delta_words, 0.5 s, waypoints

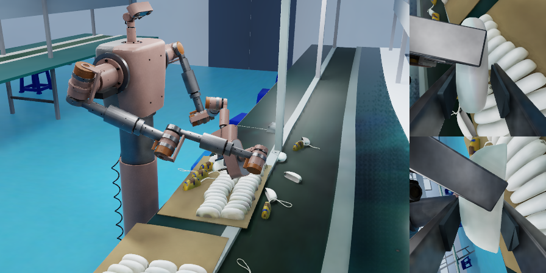R 63 729 1658, -48 51 72, 31 86 -40, 36. L 77 737 1676, -4 70 -71, -61 55 57, 32. Camera 883, 0 34 94, 100 0 0

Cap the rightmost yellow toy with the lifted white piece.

R right 0 tipaway 0 open 25 L right 1 up 2 near 1 tipaway 0 close 32
